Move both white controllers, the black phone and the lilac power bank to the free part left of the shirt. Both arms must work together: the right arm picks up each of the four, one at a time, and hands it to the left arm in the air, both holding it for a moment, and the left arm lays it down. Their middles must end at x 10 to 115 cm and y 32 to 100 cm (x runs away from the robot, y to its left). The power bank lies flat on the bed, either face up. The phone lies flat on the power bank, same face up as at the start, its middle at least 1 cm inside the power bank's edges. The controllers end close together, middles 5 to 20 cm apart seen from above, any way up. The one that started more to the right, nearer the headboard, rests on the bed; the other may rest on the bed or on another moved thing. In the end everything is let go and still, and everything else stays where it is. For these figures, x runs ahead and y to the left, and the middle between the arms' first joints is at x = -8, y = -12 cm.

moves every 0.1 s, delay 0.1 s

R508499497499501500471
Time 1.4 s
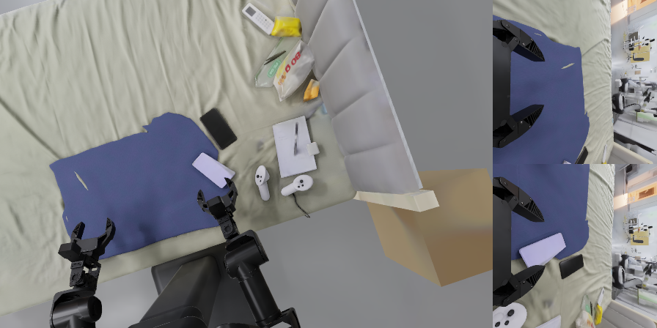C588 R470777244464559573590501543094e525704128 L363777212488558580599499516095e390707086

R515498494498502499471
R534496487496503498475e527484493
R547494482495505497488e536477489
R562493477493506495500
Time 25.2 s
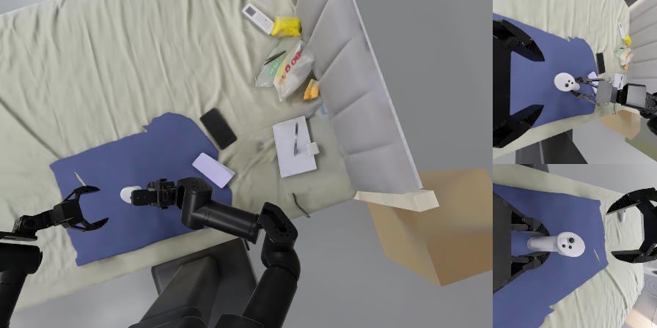C588 R409773232437577491485499599035e520695201 L385756225560578520531500405095e335691129

R481507497500484499490
R490507498499490499490e482498506
R501507498499496499490
R504505497
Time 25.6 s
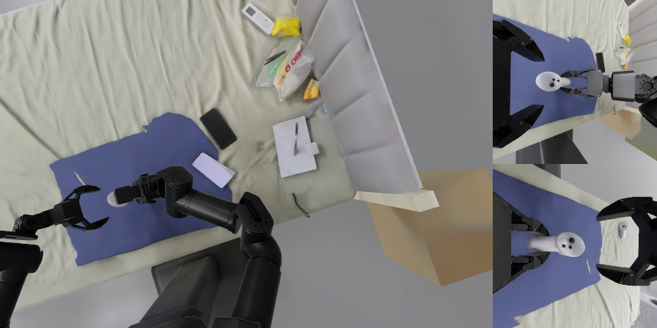C588 R400773232440578482470499595035e509694206 L385756225560578519531500405095e335691130

R507505496
R508505495
R508505495
R508506496
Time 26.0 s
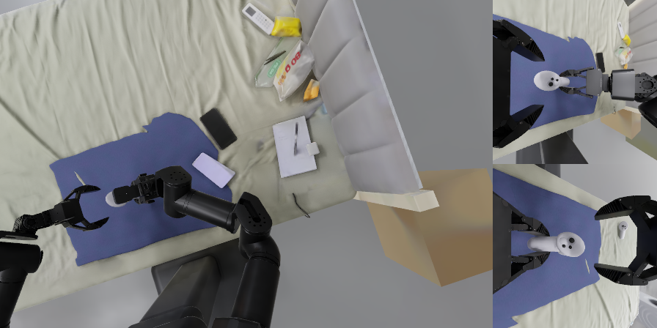C588 R401774232440578482470499595035e508694206 L385756225560578519531500405095e335691130

R505504496
R503503498
R502502499
hold
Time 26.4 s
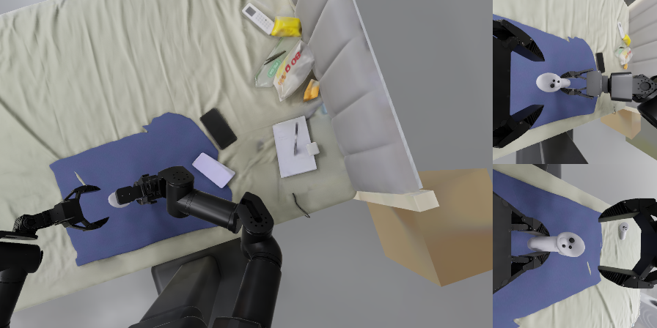C588 R402774231440578481469500595035e509694206 L385756225560578519531500405095e336691130

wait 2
L504507501
L508514502
L516523503499500501500
L519528504
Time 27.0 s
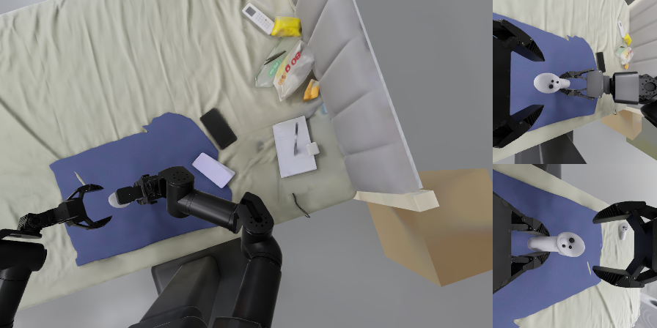C588 R402774231440578481469500595035e509694206 L389762227559578519531501405095e339694132

L518522503
L511516502
L504507502
L501502500
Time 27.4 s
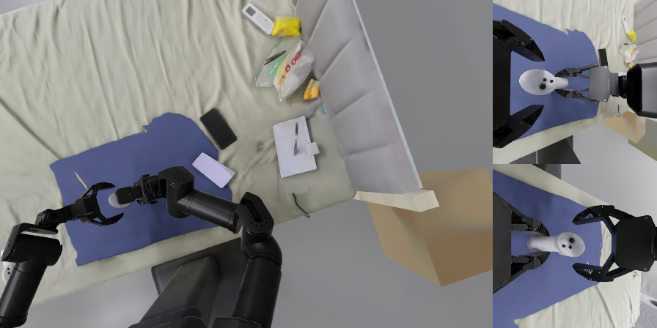C588 R402774231440578481469500595035e509694206 L394768227559578519530500405095e342696134

L500500500
hold
L500500500500500500460
L499500500500500500460
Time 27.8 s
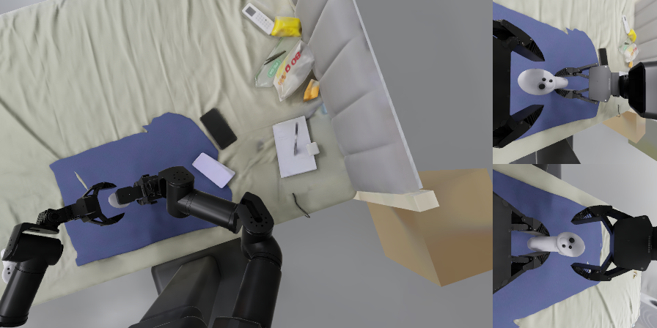C588 R402774231440578481469500595035e509694206 L394768227559578519530500405092e342696134

L499500500500500500460
L500500500500500500460
L500500500500500500460
L500500500500500500460
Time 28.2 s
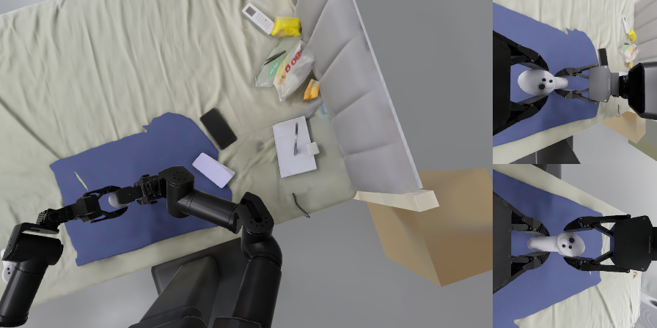C588 R402774231440578481469500595035e509694206 L394767228559578519530500405059e342696134

L500500500500500500460
L500500500500500500460
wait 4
R501500500500500500540
R501499500500500500540
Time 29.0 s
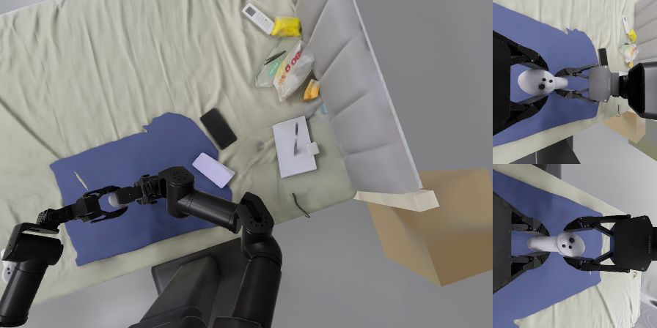C588 R402774231440578481469500595036e510693206 L394767228559578519530500405059e342696134

R504496501500500500540
R506492502500500500540
R515485505500501500526 L493499498
R521478507500501500516 L486497495
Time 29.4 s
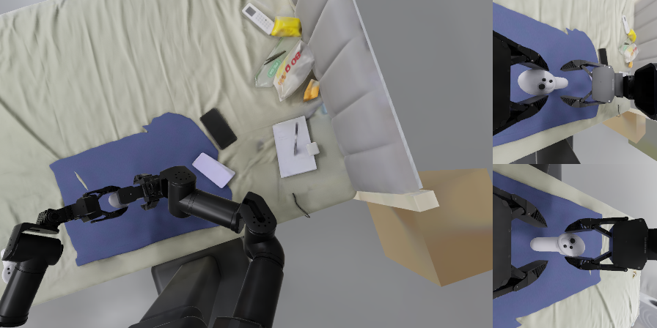C588 R405771231440578481470500595087e514692206 L393767227559578519530500405059e341695132

R534477511500506500507 L470496487500495500490
R543479512500510500500 L459495480500490500490
R552488511500515500500 L448496471500482500490
R553493510500517500500 L445497466500477500490
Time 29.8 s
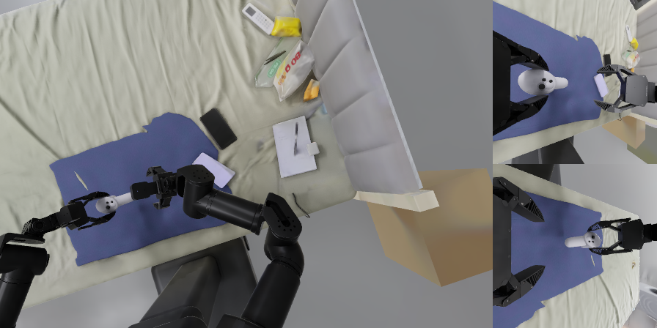C588 R421763237437577490484499599094e529687203 L377765221556578528544501410059e335691121

R556501508499519500500 L444499460499474500490
R555504509500520500500 L447499459499473500490
R556508508500521500500 L448500459499473500490
R554508508500521501500e533489469 L449501459498474500490
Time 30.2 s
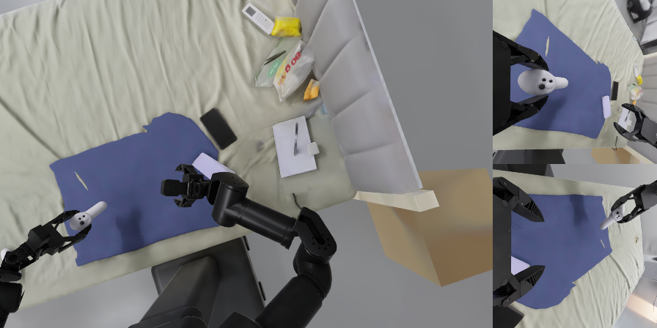C588 R444765241437577509513499599094e546682193 L355764207541578548575501434059e330680100

R556510508499521500500e529488470 L449501459498473500490
R556512508499521500500 L449500459499473500490
R554514510500521500500 L448501458499473500490
R553517509500521500500 L448500459499473500490
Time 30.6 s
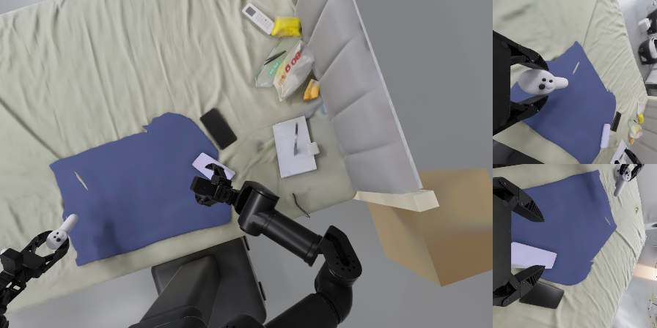C588 R465769246441576527542500591094e556678183 L333764192520578559594500467059e333673084

R542522508499517499500 L448503460499472500490
R531525508499512499500 L447506462499472500490
R513520506500506500500 L450518464500474500490
R503516503 L453528467500476500490e527523492
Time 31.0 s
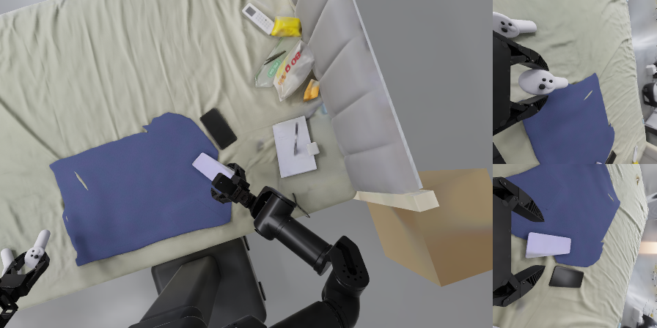C588 R478777249448577537558500581094e559677179 L312768177497579561600500505059e343676074

R498508501 L470537478500483500490
R499502501 L483540489500491500490
L494533498500496500490
L497525499
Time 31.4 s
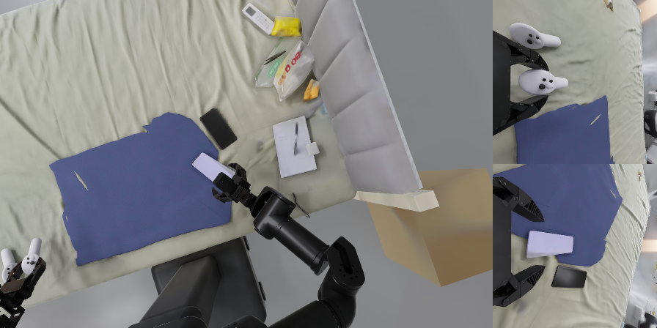C588 R477779249448577537558500581094e558679178 L304783170487579559598500522059e349683074

L500515502
L500511501
L500506501
hold
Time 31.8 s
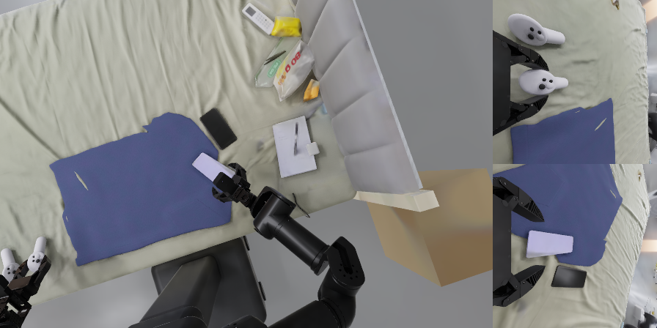C588 R477779249448577537558500581094e558679178 L303787171486579560597500522059e350687077

hold
hold
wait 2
R498507501 L501501499500500500536
R497513503 L501501499500500500536
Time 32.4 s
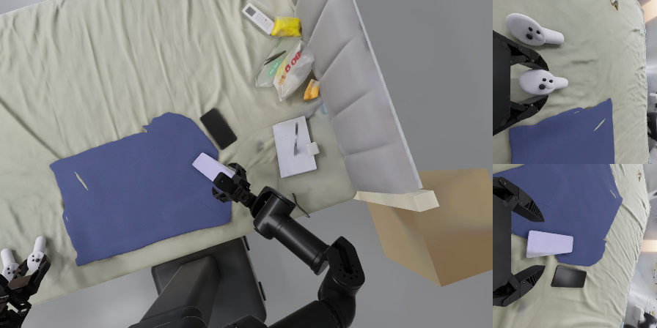C588 R477780249448577537558500582094e556681178 L303787171486579560597500522061e350686077

R492525505 L501493497500500499533
R490534508 L500484496500500500519
R490532506 L500468491500501501506
R494526506 L502457488
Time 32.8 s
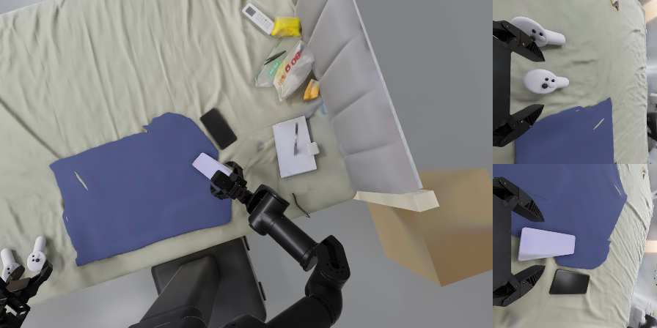C588 R473792252447577537558500582094e549689179 L304780168487579560598500522095e350682072

R496518505 L501463489
R496513503 L501474493
R498506502 L500487496
L499495499
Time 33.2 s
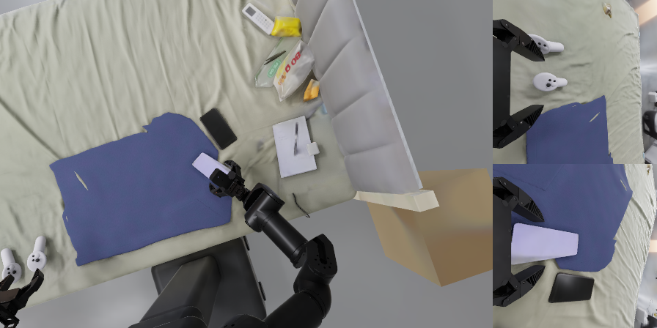C588 R472797253448577537558500581094e545693179 L304771165486579560598501521095e351677067

hold
hold
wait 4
R500500500500501500460 L505495505501501500500
R500500500500501500460 L510491508501503500500
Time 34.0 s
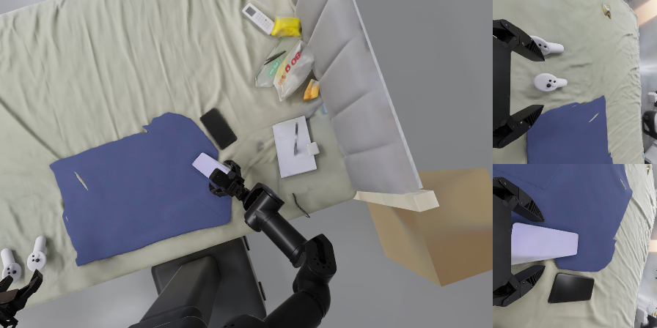C588 R472797253448577538558500581091e545693179 L305771165487579560598500521095e350676067

R500500499500500500460 L522485517500508500500
R500500499500500500460 L531482524500513500500
R500492499500500500460 L542480535501519500500
R500485499500500500460 L549484537500523500500
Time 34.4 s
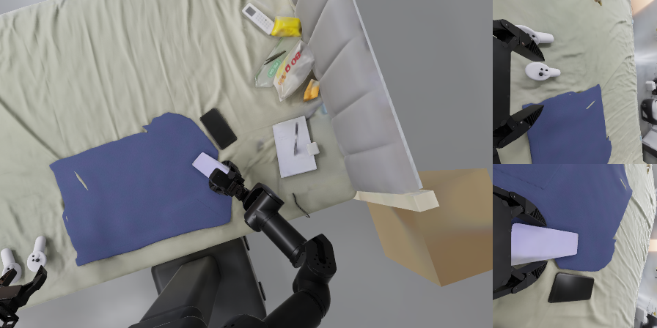C588 R472796252448577537558500581080e546692179 L317764174497578562600500505095e346673069

R493466500500498500490 L553489540500527500500
R486452499500495500490 L552492541500528500500
R464451493501487501490 L551495540501527500500
R447458487502481501490 L551496539501527500500e472502542
